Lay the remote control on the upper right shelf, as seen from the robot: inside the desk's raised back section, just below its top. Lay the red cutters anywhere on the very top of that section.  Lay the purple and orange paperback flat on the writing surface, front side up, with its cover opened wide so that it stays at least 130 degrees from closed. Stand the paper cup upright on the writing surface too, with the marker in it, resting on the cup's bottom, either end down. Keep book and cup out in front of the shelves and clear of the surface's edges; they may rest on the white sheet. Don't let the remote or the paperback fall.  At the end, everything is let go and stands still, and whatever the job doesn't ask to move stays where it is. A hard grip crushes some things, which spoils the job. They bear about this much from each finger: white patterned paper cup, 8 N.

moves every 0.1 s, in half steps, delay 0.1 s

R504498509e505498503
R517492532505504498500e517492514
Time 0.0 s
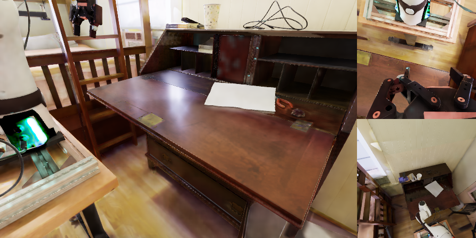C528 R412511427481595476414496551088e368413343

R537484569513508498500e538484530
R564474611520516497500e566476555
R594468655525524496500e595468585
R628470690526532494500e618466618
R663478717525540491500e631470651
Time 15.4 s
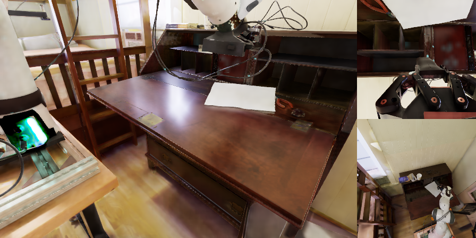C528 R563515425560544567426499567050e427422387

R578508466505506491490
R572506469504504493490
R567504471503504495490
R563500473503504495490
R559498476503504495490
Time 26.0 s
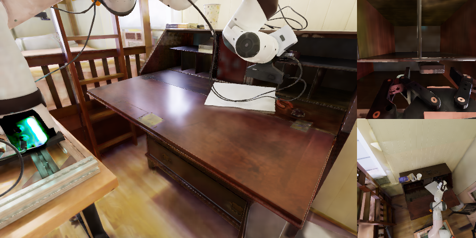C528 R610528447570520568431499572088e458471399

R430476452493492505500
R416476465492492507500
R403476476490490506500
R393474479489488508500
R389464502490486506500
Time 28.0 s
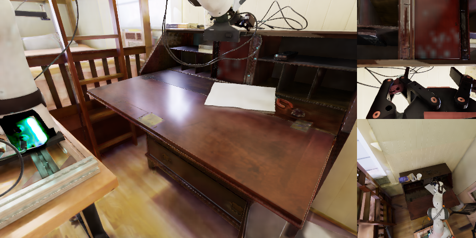C528 R563504462556538574420500560088e426427399

R436468538493494505500
R429464545492492507500
R442472534493494505500
R440468538493494505500
R436468540493494505500
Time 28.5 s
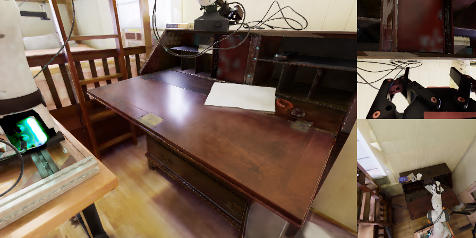C528 R554498470552541575418500557088e420422397

R429464550492492507500
R443470537493494505500
R441470540495494504500
R439470544496494503500
R435472546496494503500
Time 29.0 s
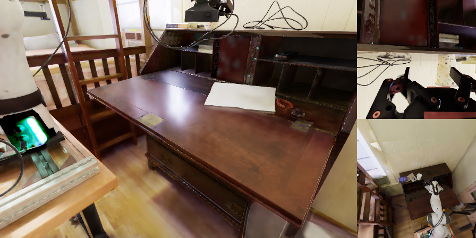C528 R544493479549544575416500555088e414419395

R446476539497494501500
R450480536
R458484530498496499500
R464486528
R468488525501496498500
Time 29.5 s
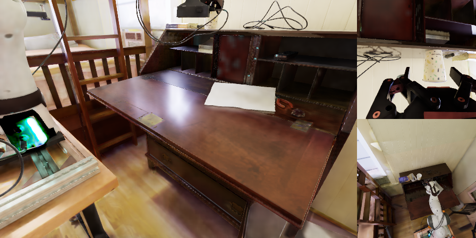C528 R535489487547544577415499552088e411418394

R472488521
R477490517
R479488513
R481488514
R480488516502500497500
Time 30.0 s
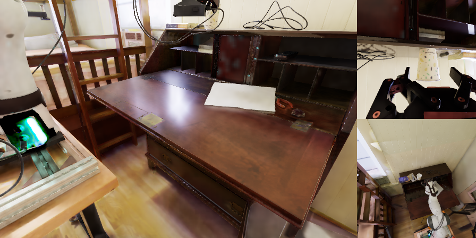C528 R532488491545544578414499550088e410417394

R480488516
R485490510
R490492506
R493492501
R494492499
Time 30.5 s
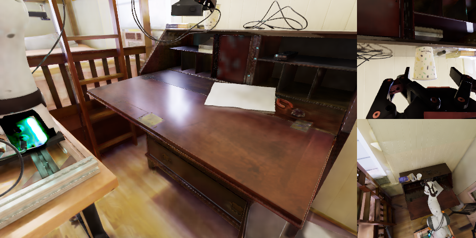C528 R530487493545543578414498551088e409417394

R494492499
R493492501
R493494501
R496496500
hold
hold
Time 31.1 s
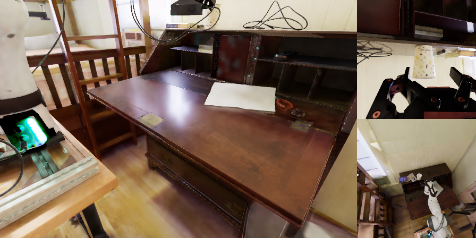C528 R529486493546542578414500551088e409417393

hold
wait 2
R513518521
R527536542
R536546554
R549556573
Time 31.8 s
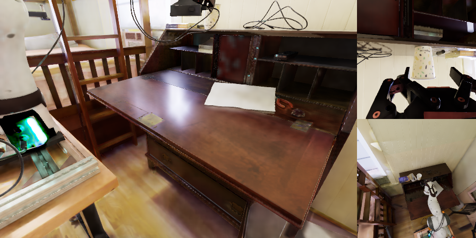C528 R529487494546542578414500551088e409417395

R559556583
R558548578
R558538576
R557528570
R554518567
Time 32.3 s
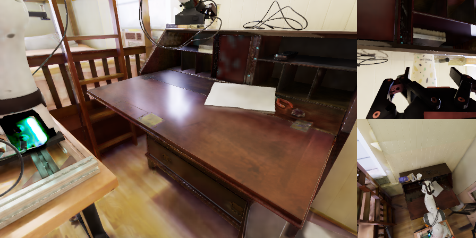C528 R534495504546543577414502551088e413424405

R547512551
R544512545
R540512538
R539510537
R538510535
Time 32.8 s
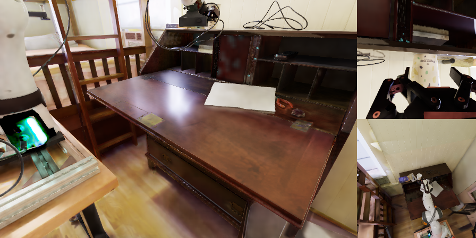C528 R538497511547543577414502551088e416429411

R536512534
R534514533
R533514532
R528514527
R526512523
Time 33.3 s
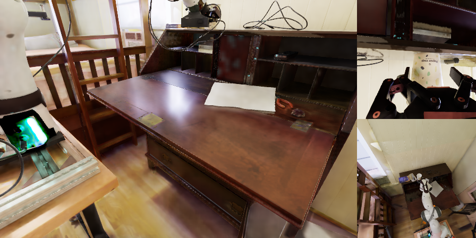C528 R540497514547542578414502551088e418432414

R524512518
R522510514
R521510512
R520510513
R517510511
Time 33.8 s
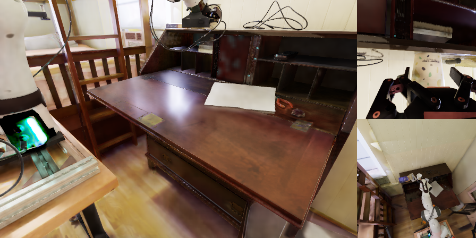C528 R541497515547542578414502551088e418434415

R512510511
R505506507
R500500504
R497496501
R497494498
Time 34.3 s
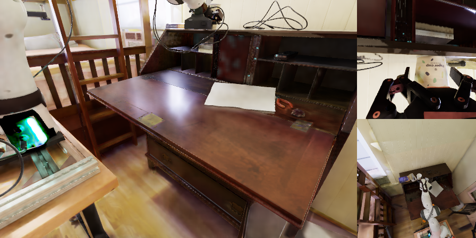C528 R544499517546543578414500551088e420436417

R497494498
R497496496
R497496496
R497498496
R495498497
R495498497
R495498497
R497476501500500500489
R498456503500500500489
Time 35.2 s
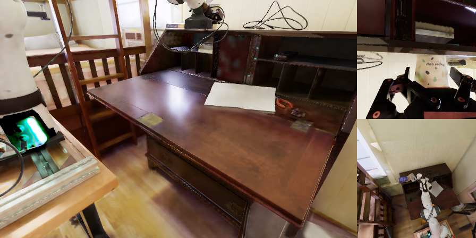C528 R544499517546542578414500551087e420436416

R498434503502500501491
R496422503
R479410479500498500500
R462402456500496500500
R441430437500490500500
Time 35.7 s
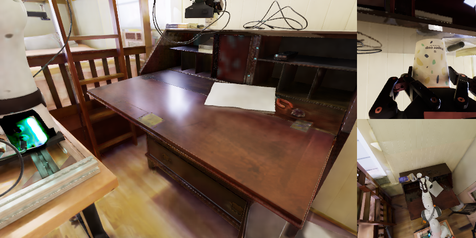C528 R544486517545542579413500549077e419432413

R422464427499484502500
R408496419498480503500
R422512434497482501500
R423524432497480501500
R422532430498478499500
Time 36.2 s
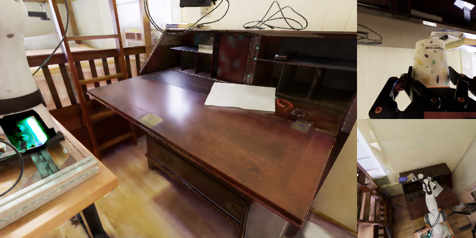C528 R534478507539542582410499543077e413422401

R422538422497476498500
R437530436499482497500
R451538436499484497500
R461550435499484497500
R469566428499482497500
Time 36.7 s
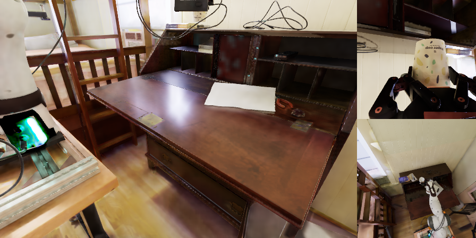C528 R525484496529543586406499533077e410416392

R479554443500486496500
R488558443502488497500
R493560446502490497500
R497570443503490495500
R502558455503492495500
